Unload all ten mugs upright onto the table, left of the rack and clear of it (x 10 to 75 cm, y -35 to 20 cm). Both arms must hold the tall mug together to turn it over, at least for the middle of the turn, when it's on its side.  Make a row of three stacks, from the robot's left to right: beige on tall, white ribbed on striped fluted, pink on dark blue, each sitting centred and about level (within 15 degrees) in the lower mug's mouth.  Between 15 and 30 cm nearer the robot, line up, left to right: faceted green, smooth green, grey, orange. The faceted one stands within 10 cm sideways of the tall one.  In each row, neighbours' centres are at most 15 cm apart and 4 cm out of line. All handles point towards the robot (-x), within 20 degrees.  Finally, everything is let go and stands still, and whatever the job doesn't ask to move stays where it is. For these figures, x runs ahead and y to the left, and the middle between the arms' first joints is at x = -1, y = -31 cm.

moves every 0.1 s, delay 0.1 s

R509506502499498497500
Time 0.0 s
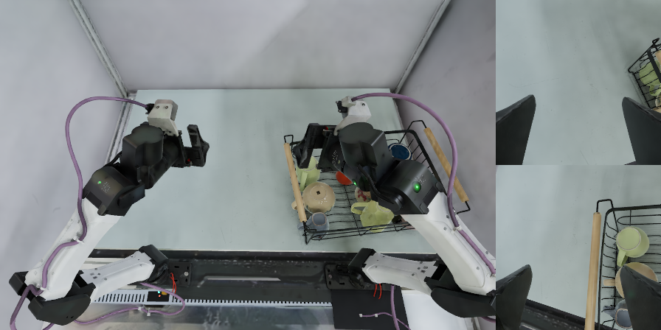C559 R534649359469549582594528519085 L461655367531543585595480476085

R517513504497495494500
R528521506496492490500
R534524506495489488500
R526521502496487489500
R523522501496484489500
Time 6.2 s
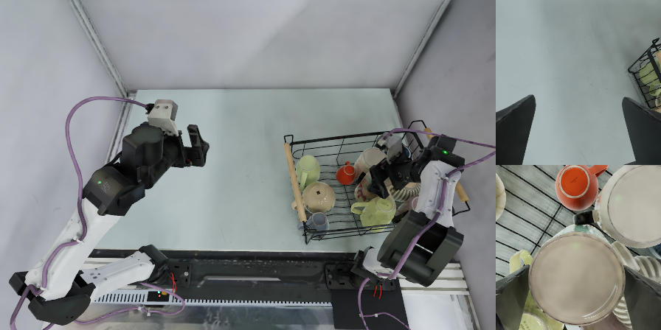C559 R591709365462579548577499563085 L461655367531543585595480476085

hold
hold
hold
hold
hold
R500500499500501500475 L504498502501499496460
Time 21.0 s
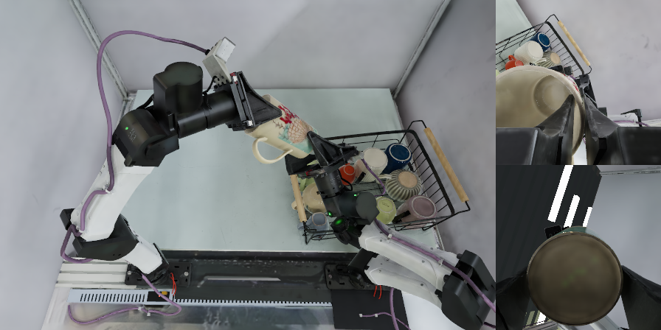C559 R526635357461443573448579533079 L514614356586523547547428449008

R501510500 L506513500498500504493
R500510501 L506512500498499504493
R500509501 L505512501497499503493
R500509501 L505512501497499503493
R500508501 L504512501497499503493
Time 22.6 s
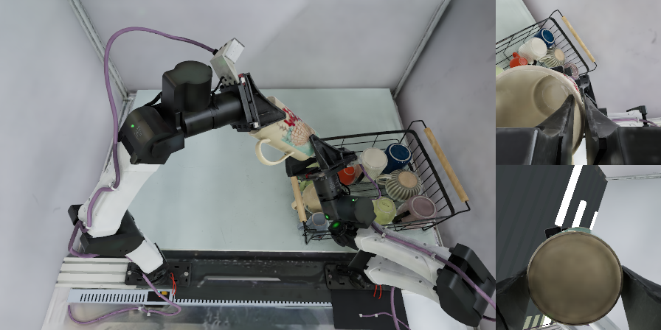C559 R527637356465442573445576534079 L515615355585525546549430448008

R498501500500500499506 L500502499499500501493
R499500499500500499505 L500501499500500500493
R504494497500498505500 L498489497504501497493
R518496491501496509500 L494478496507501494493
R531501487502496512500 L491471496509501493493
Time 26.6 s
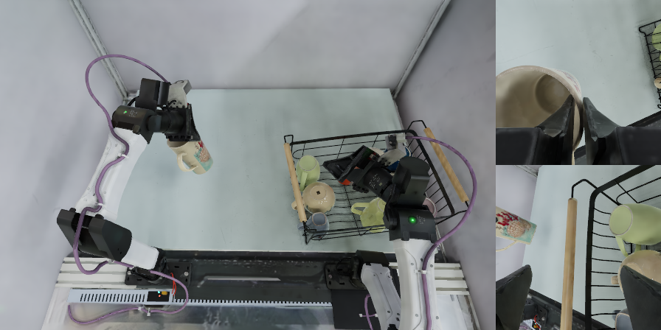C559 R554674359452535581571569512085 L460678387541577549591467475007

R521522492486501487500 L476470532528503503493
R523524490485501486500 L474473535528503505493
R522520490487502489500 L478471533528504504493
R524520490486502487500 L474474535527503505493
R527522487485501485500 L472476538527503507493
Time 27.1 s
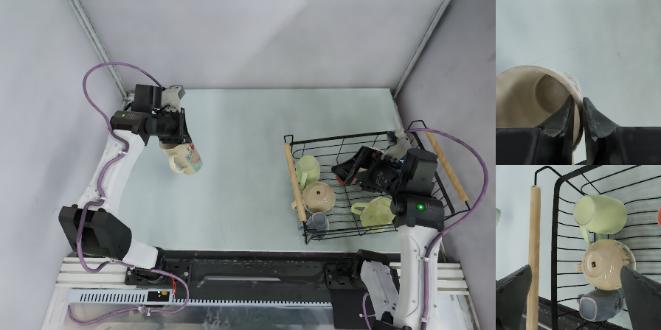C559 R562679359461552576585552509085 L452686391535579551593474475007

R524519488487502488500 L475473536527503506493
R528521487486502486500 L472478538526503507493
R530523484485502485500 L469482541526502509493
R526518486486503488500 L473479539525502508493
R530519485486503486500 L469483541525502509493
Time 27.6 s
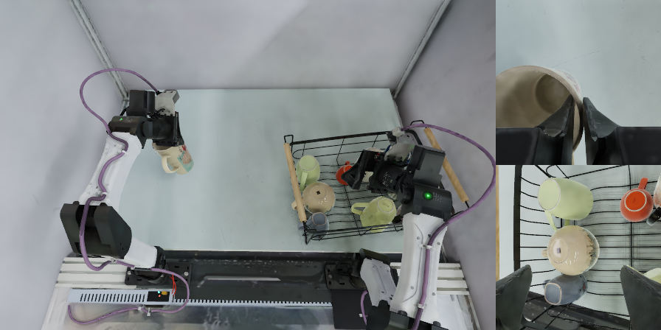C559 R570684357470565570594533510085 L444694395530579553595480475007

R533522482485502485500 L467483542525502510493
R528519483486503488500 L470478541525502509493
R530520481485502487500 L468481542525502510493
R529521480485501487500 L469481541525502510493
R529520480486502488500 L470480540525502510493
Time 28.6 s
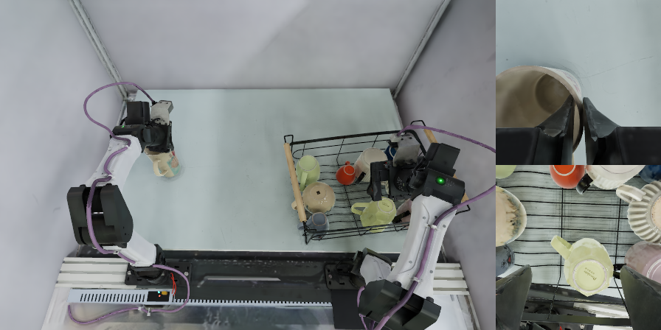C559 R589694352491582557599499516085 L431710401521581555597490476007

R508520483488506500500 L482467533523502507493
R508521482488507501500 L482469531522502507493
R506522482488507502500 L482471530521502507493
R506522482488507502500 L482473529520502507493
R504519483489508503500 L482473527519502506493
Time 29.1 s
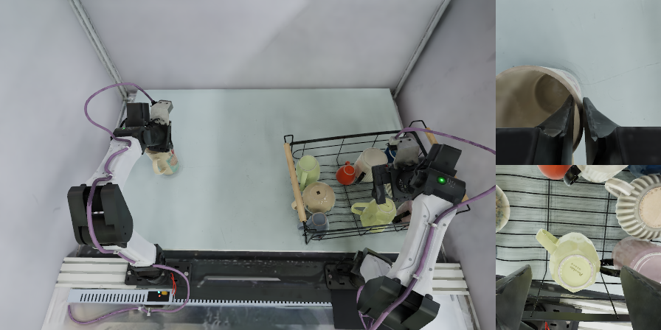C559 R593696350496584555598493519085 L430711403520579558597493475007

R502517485490508504500 L483472526519502506493
R500516485491509505500 L484472525518502506493
R499516485491509506500 L485472524518502506493
R499515486491509506500 L485472523517502505493
R499514486491509506500 L485472523517502505493
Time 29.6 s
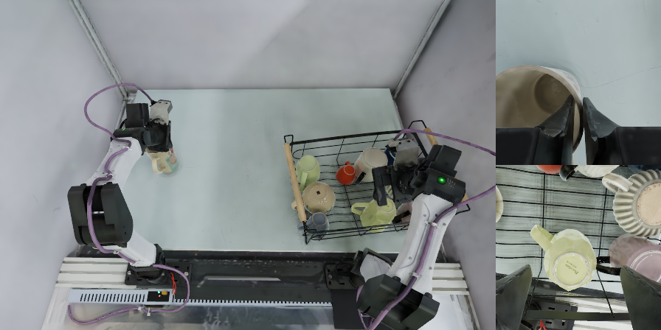C559 R594697350497585553598491520085 L430711404520578559597494475007

R498512487492508506500 L487472522516502505493
R497509490494507505500 L492472522516502504493
R497505494496505504500 L498472521515502503493
R498502498498503502500 L500474518513502502493
L501477514511501501493
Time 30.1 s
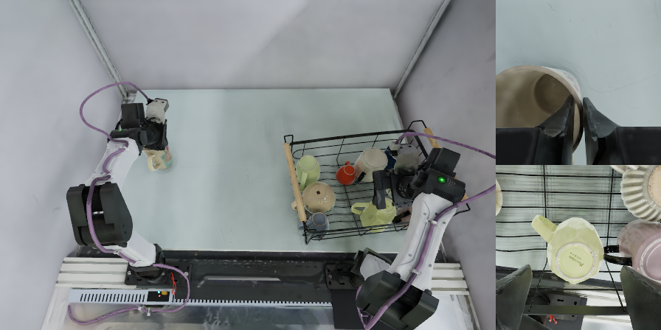C559 R594701346496588547599497514085 L426709407518575563597499474007

L501480511509501500493
L502483508507500500493
L502488505504500500493
L502494503
L502498502
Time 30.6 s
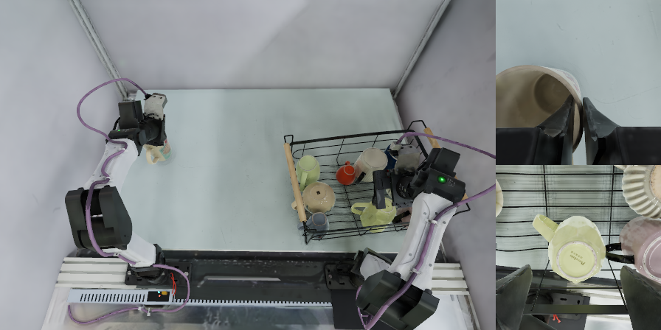C559 R594701346496589546599498512085 L426704410517570570596503474007

L501499502
L501498502
L500499501
hold
L500503499
L500504499
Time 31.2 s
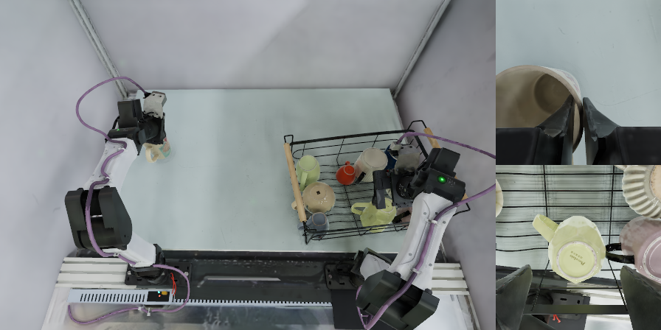C559 R594701346496589546599498512085 L426703411517569571597503474007

L500504499
L500504499
L500504499
L500504499
R501502500 L500504499
R501505500 L500504499
R500508500 L500505499
R499510500 L500505500
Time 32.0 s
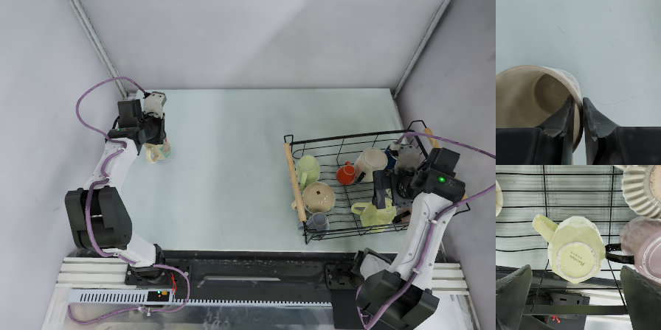C559 R594701346496589546599498512085 L426703410517569570597502474007

R500510499 L500505499498500500493
R501506500 L500504499
R500507500 L500504499
R500507500 L500503500
R500509500 L499502500
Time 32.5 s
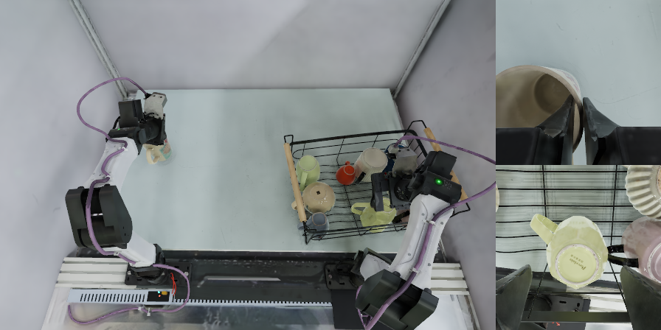C559 R594705346496589545599498513085 L426704410517570569597502474007

R500510500 L499503500499500501493
R501509500 L499503500
R501509500 L500504500
R501509500 L499504500498500501493
R501509500 L499504499
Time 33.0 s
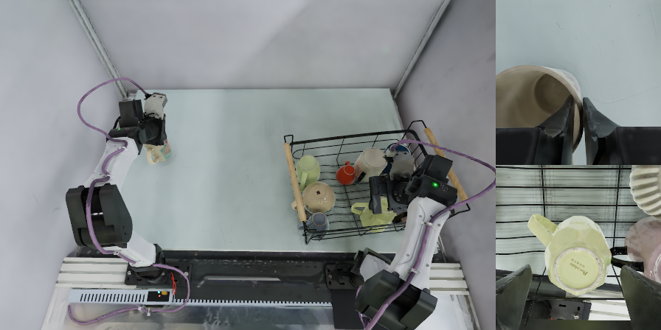C559 R593708345496589545599498513085 L426705410517571568597502474007

R501510500 L499505499
R501507501 L499504499498500501493
R502507501 L499505499
R502507501 L499505498497500502493
R502509500 L499506498497500502493
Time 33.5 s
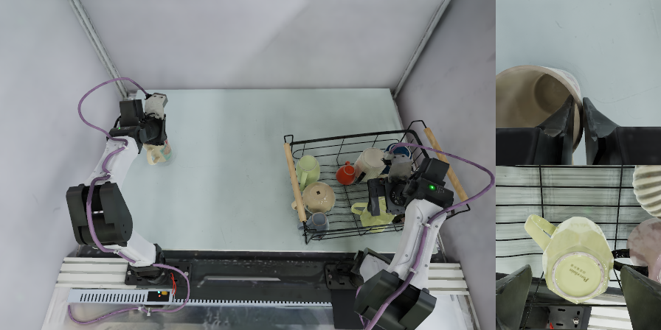C559 R593711345496589545599498513085 L426706410517572567597501474007

R501509499 L499505498497500502493
R501509500 L499506498498500502493
R501508500 L499506498497500502493
R501509501 L499507498497500502493
R501509500 L499508498496500502493
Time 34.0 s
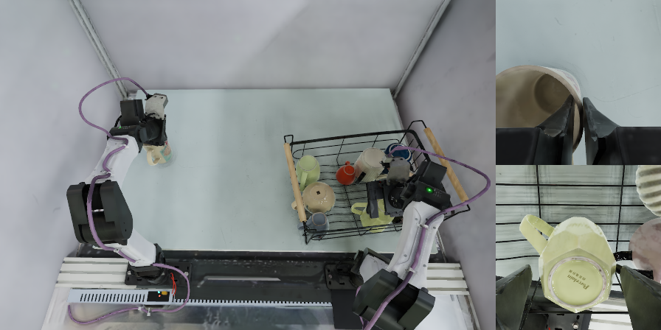C559 R594715345496589545599498513085 L425707410517573566597501474007

R501509500 L499509497496500502493
R501506501 L499510497496500503493
R501503501 L499510497495500503493
L499511497496501503493
L499512496496501502493
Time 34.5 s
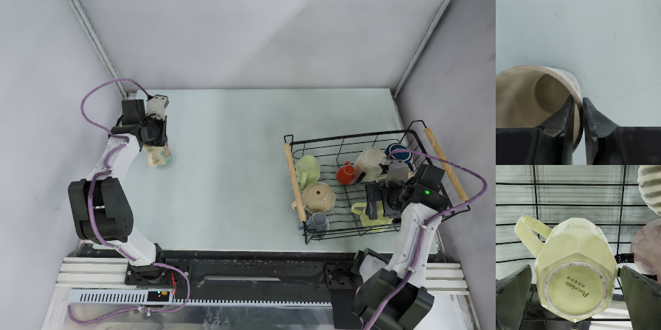C559 R594717345496589545599497513085 L425710410516576563597500475007

L499512496497501502493
L499513496497501502493
L499515496497501502493
L499516496498501502493
R498500501 L499517496498501502493
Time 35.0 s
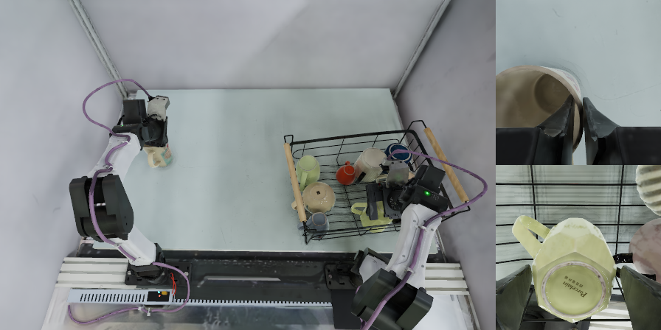C559 R594717344497589546599497513085 L425711410516577562597500475007

L499518495498501502493
L499521495498501502493
L499523494498501502493
L499523493497501502493
L499523491496501502493
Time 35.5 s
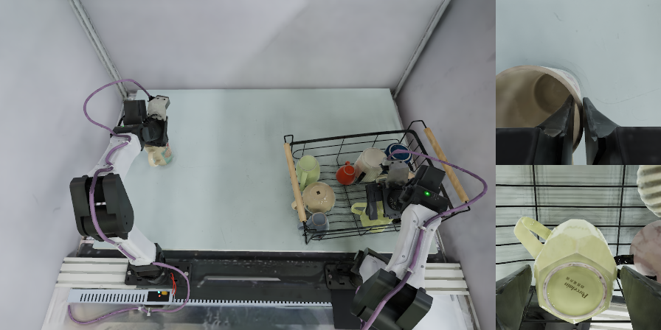C559 R594717345496588547599497513085 L425712412516575564597501475007

L500522490495501502493
L500523489495501502493
L500523489495501502493
L500522489495501502493
L500522488494500502493
L500500500500500500493
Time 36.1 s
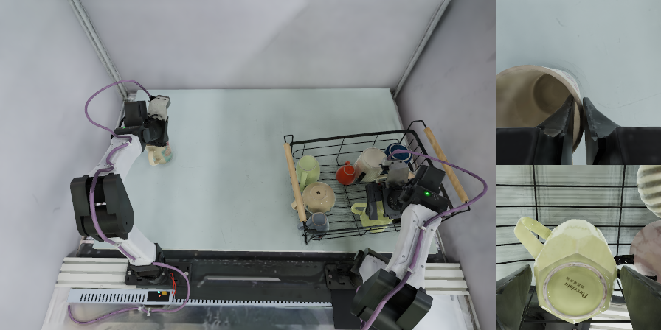C559 R594717345496588547599497513085 L425712413516574566597503474007

hold
hold
hold
R500500500500500500470 L500501500500500500525
R500500500500500500470 L500501500500500500525
R501500500500500500478 L500501499500500500523
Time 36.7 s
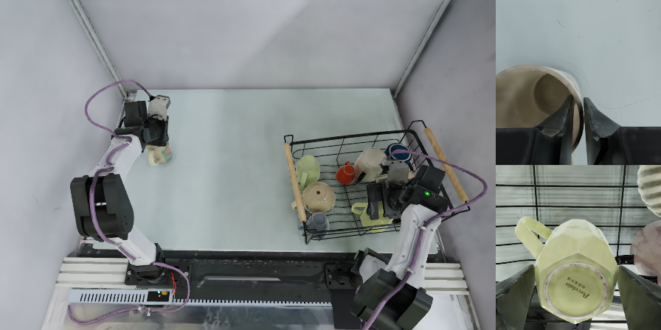C559 R594717345496588547599497513078 L425712413516574566597503474008

R501500500500500500478 L500504496
R501500500500500500478 L500505494497500500500
L500505494497500500500
L501505494497500500500
L501505495497500500500
L500505495497500500500
L501490495
L501476496
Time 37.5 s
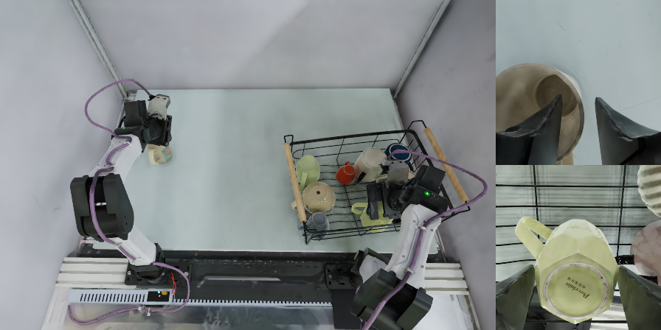C559 R594717345496588547599497513078 L425711413515573567596503474031

R500486504 L505462495496498497500
R500472508502500499490 L510451495496497495500
R498459515 L516460490493495492500
R498447523505500498490 L520475482488493489500
R496444526505501497490 L521488478485492488500
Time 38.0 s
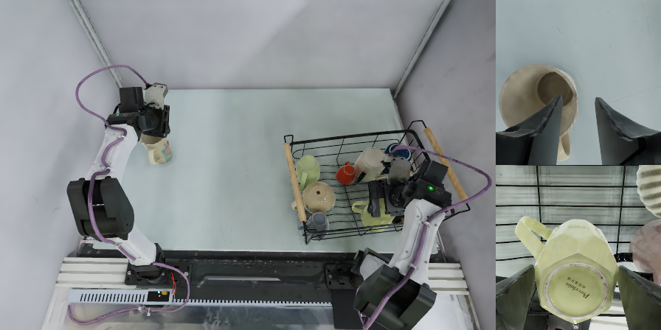C559 R594715345495589545599499513078 L427700413516575565597501475031

R491448526506504501490 L521492478484491487500
R486453525507507504490 L522494480485491486500
R483455525508508506490 L523496481484491486500
R487464519507508505490 L518499486487493489500
R485466524511509507490 L522497486486493487500
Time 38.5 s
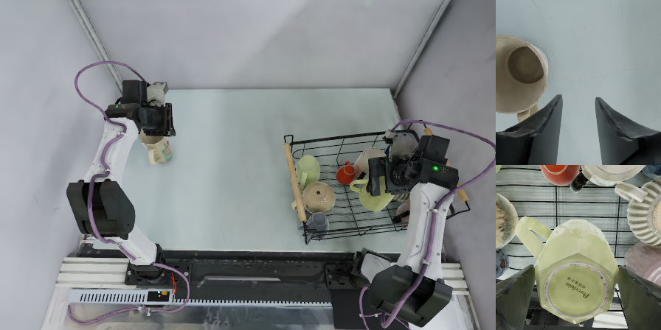C559 R590699355493586550599500514078 L433696406520582554598486484031

R482467528514511509490 L525495484485492486500
R481467530515510509490 L525494485486493486500
R479462539520511511490 L529493482484492484500
R478459546524512512490 L531493479482491483500
R482461542523510510490 L527494482484492485500
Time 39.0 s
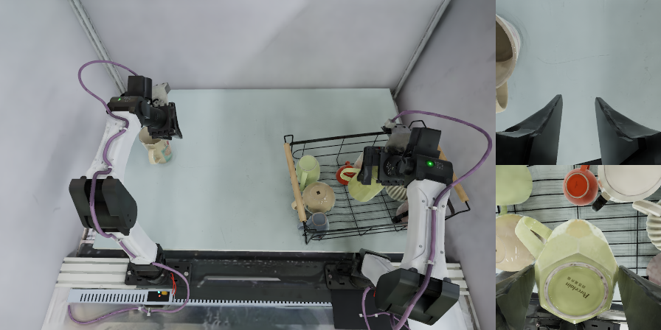C559 R584694361488583554599511505078 L439695401525586543596474495031

R478461544524510512490 L530493481483492484500
R475463543525511515490 L531492479481491483500
R478467537522509513490 L527492483484492486500
R475463538523509515490 L529491482482492485500
R475456540525510516490 L531490480481491484500
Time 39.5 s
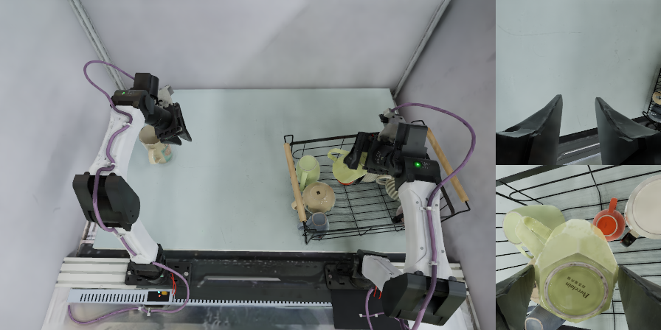C559 R575689372482571568597526498078 L447694395535589529591460512031

R479457536524509514490 L526491483483492486500
R474453535525509516490 L529489481481491485500
R473448535526510519490 L532487480479491484500
R468443533529509523490 L536484478477490482500
R465439529530508526490 L539483476474489481500
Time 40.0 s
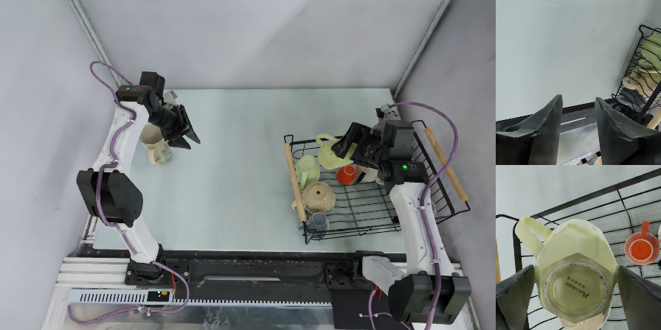C559 R567686380478561576592540494078 L454692390543588518584453527031

R467434522530507528490 L539482475473488481500
R468429517530506529490 L539479476472488481500
R467426509529504530490 L539478477472488481500
R467427502528503531490 L538476478471489481500
R465430495526501532490 L538475479471489481500
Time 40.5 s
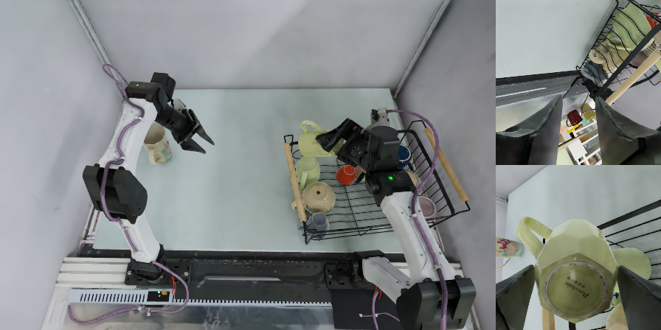C559 R553680384467541585576565498078 L468687382558581501570450551031

R464433490524499533490 L537474479470489482500
R462436486523498534490 L537472480469489482500
R462439483522497534490 L537470480469489482500
R459446478519494534490 L536470483470490483500
R463453478516492531490 L533471484472491484500
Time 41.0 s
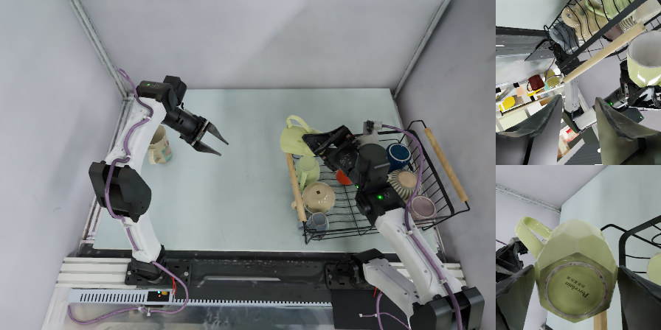C559 R539673378456519588555583509078 L480681375571569487555457571031

R474454483515495528490 L528475486474492486500
R485446489517500526490 L524479488478494488500
R491440492518501525490 L521483489481495490500
R493438492519501524490 L519487490484496492500
R496439492518502522490 L517489491486497493500
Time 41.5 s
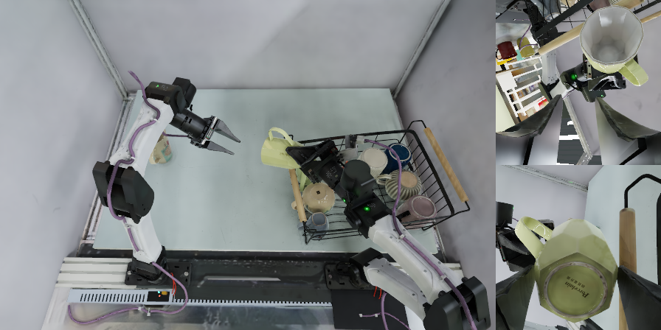C559 R528677372445513582539591512078 L488676370579558479546468583031

R497442492517502520490 L515488492489497493500
R497443492517502519490 L513487493490498493500
R498445492516502519490 L512487492491498493500
R498446493516502519490 L512485492492498493500
R500447493515502518490 L510487492493498493500
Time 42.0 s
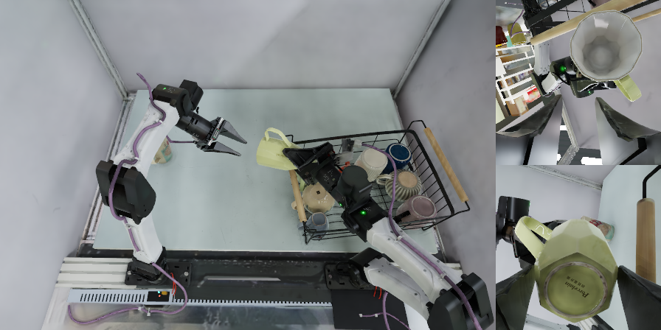C559 R525676370443507582532594515078 L492675369580554476543474586031

R502447495515502517490 L507487492494499494500
R504447497515503516490 L504486493496499494500
R505448497515503515490 L503486493497500495500
R505449497514503515490 L503487493497500495500
R505450497514503514490 L503487493497500495500
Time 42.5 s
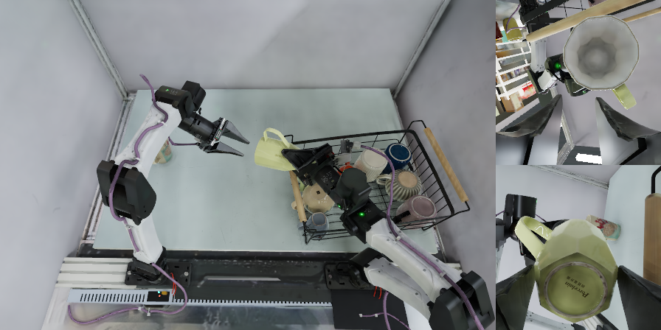C559 R524675369442504581529594516078 L494675369581553475542477588031

R504452497513503513490 L502488493497500495500
R503457497513502511490 L502492495498500497500
R502464498511501509490 L501497497
R502472499509500506490
R501479499507500504490 L500502500
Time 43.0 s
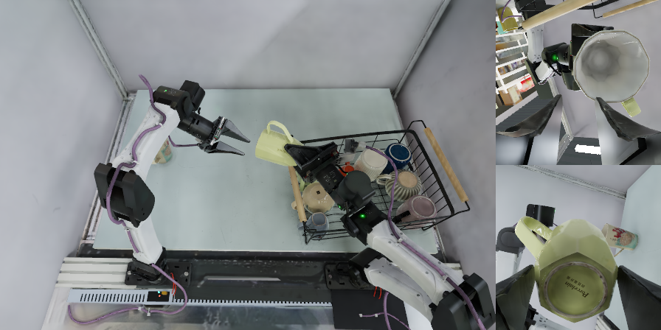C559 R525667369445493583521595522078 L495671367584548475541476588031

R501485499505500502490 L499503501
R500489500503500501490 L499502501
R500494500 L500502502
R500498500 L500502502
R500502501 L500502502
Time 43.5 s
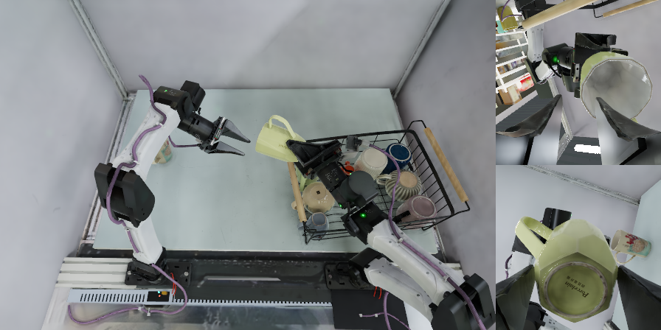C559 R525661369445486582517595528078 L495671367584548474540476588031

R500504501 L500502502
R500504501 L500502501
R499504500 L500502501
R499504500 L500502501
R499504500 L500502501
R499504500 L500502501
R499504500 L500502501
R499504500 L500502501
R500503500 L500502501
R499502500
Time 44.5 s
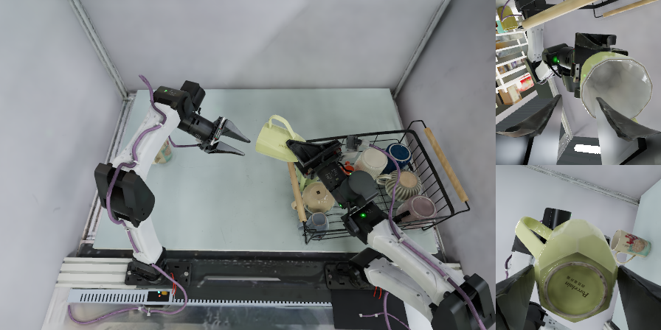C559 R525661369445486582517595527078 L495671367584548474540476588031

hold
hold
hold
L509502498500499502513
L517503496500498504513
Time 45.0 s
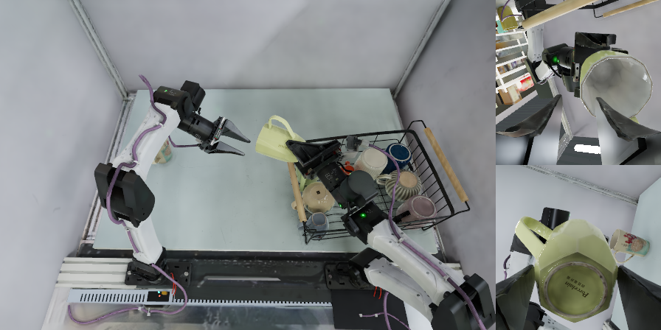C559 R525662369445487582518595527078 L495671367584548474540476588031

L518503495501498504509
L517501494501497503500
L513497496502496502500
L511494495503496501500
L511491495504497500500
